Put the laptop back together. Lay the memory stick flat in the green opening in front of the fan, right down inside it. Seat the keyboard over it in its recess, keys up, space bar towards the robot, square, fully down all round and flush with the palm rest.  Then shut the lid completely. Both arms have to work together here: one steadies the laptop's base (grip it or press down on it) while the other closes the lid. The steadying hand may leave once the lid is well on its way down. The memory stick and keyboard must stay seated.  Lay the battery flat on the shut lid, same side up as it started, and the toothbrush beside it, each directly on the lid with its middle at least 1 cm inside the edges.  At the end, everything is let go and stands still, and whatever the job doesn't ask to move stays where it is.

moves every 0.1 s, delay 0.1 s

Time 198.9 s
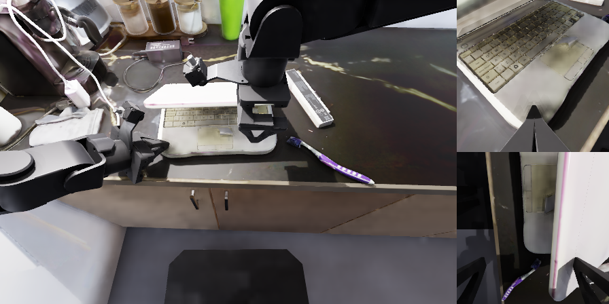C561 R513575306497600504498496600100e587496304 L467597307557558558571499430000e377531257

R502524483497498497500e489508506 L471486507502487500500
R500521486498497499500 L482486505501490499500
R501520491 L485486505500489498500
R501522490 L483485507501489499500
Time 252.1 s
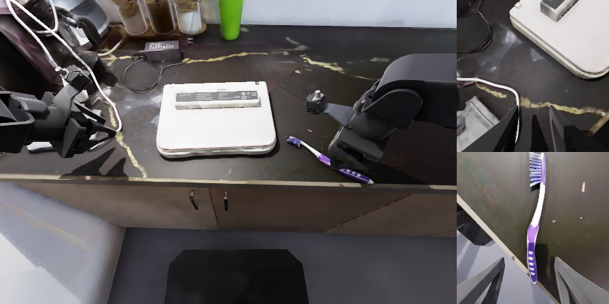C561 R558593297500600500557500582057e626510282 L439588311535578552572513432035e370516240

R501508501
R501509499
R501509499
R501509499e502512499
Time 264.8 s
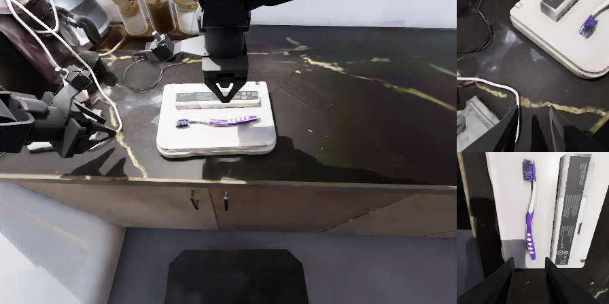C561 R500572320499600504495496600035e570490306 L439588311535578552572513432036e370516240

done
